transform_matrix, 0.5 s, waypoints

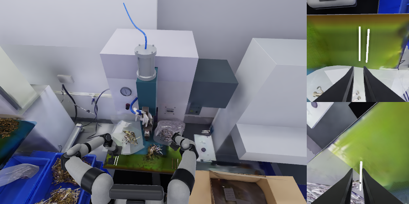R 486 -230 15, 17 -6 -98, -73 66 -17, 16. L 380 250 62, 0 0 -100, 6 100 0, 16. Camera -122 -59 1201, 69 2 -72, 3 -100 0
right matrix: -0.657 -0.734 0.173 0.486 -0.751 0.658 -0.058 -0.230 -0.071 -0.169 -0.983 0.015; gripper: 0.016
left matrix: -0.998 0.058 0.000 0.380 0.058 0.998 -0.001 0.250 0.000 -0.001 -1.000 0.062; gripper: 0.016

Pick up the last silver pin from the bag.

right matrix: -0.656 -0.736 0.168 0.484 -0.752 0.657 -0.054 -0.230 -0.070 -0.162 -0.984 0.012
left matrix: -0.998 0.057 0.000 0.380 0.057 0.998 -0.001 0.250 0.000 -0.001 -1.000 0.062
